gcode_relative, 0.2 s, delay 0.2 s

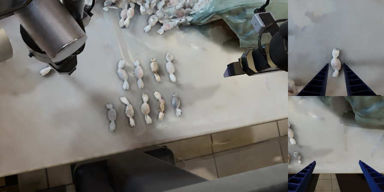R 239 -259 101, 0 0 -100, 1 -100 0, 103. L 339 206 14, 1 0 -100, -76 -65 0, 36. Camera 177 173 718, 6 -25 -97, -17 -96 24

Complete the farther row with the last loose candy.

T1 G91 G1 X0.0 Y0.0 Z0.0 A0.0 B0.0 C0.0 S103.1
T2 G91 G1 X0.2 Y0.3 Z0.6 A0.0 B0.0 C0.0 S3.3
